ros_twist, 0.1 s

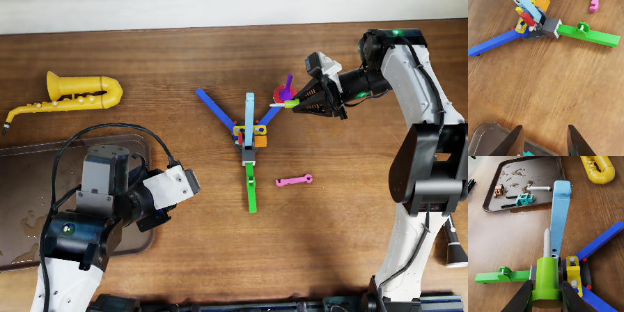R 405 -111 192, -8 91 -41, 99 1 -15, 20. L 236 143 200, 46 -45 -77, -87 -40 -29, 30. Camera 27 35 890, 36 -1 -93, -4 -100 0

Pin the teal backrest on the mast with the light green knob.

right_twist: {linear: {x: 0.000, y: -0.006, z: -0.004}, angular: {x: -0.01, y: 0.01, z: -0.03}}
right_gripper: {position: 0.007}
left_twist: {linear: {x: 0.017, y: 0.069, z: -0.051}, angular: {x: 0.16, y: 0.46, z: 0.44}}
left_gripper: {position: 0.030}
